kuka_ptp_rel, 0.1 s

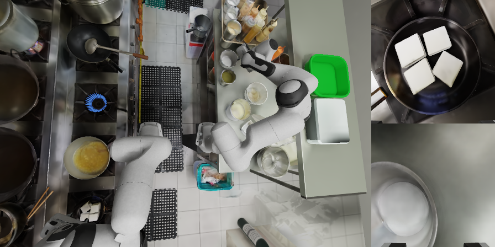R joints -61 -54 -140 -99 -34 145 87, 618 -473 137, 17 14 -98, -75 -62 -22, 41. L joints 2 39 -43 -121 45 143 -3, -405 593 158, 1 0 -100, 44 90 1, 70. Camera 54 105 1045, 9 -15 -98, -1 -99 15

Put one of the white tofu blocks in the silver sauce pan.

R: PTP_REL {A1 -0.06, A2 0.01, A3 0.04, A4 -0.04, A5 0.01, A6 0.02, A7 -0.03}
R: GRIP(40.0)
L: PTP_REL {A1 -1.58, A2 0.71, A3 1.41, A4 0.85, A5 -0.04, A6 0.52, A7 -4.36}
L: GRIP(69.1)
